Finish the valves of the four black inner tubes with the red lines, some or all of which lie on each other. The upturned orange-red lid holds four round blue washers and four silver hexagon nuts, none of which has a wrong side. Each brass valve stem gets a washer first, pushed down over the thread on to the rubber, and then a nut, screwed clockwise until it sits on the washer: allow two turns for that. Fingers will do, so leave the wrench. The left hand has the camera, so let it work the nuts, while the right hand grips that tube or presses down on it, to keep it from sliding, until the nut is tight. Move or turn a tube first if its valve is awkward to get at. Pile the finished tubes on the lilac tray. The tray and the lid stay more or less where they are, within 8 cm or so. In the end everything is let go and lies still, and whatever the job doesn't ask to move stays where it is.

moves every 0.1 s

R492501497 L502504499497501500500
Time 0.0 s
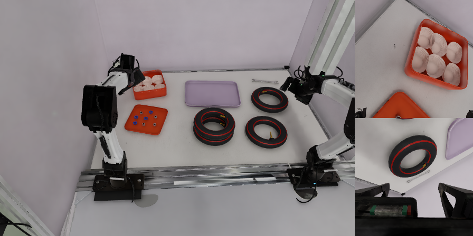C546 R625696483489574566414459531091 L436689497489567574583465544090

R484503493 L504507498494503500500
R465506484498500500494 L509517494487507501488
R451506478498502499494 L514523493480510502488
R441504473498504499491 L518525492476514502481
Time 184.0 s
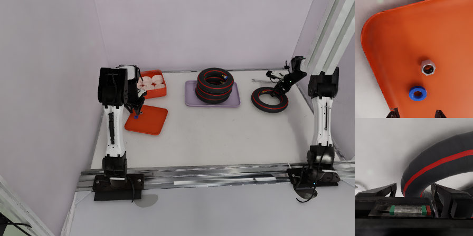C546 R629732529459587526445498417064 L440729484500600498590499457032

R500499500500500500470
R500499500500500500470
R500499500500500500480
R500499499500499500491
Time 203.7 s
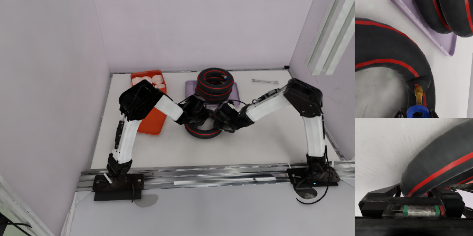C546 R545732470484570569407466512045 L531722474554559560560423521019

L500499502
hold
hold
hold
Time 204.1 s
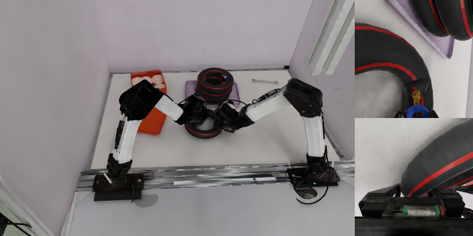C546 R545732470484570569407466512045 L531722475553557562559422521019

hold
L500501498
L500502498
L500502499
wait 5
L501501499
L502502499
L503503501
L504504502
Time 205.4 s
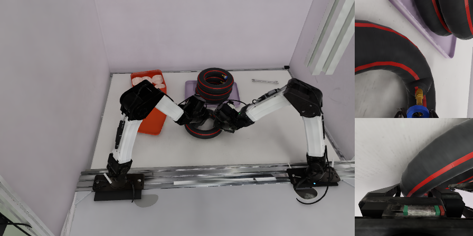C546 R545732470484570569407466512045 L531723474553558562559423521019

L504501502
L503499502
L502499501
L502499501
L502499501
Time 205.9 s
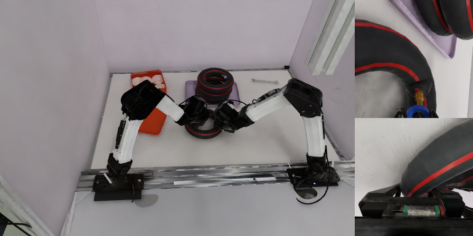C546 R545732470484570569407466512045 L532723475553558562559422521019

L502499501
hold
hold
hold
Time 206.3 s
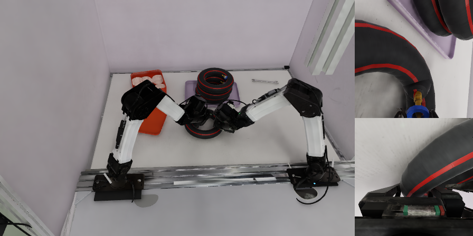C546 R545732470484570569407466512045 L532723475554558562559422521019

hold
hold
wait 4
L501501501
L503503503
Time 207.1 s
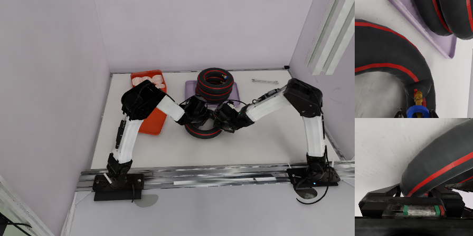C546 R545732470484570569407466512045 L532723475553558562559422521019

L504504503
L504506505503503504500
L504507505507507507500
L504505505508508508500
